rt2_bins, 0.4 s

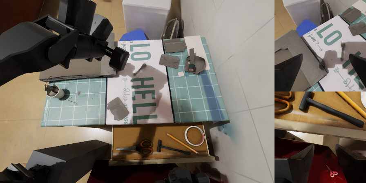R 131 -184 -54, 35 11 -93, 42 -91 5, 39. L 489 168 153, 62 -18 -76, -29 -96 -1, 86. Camera 242 5 519, 30 9 -95, 26 -96 0

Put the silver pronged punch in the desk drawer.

0 128 128 128 128 128 128 138 143 68 59 131 141 103 0
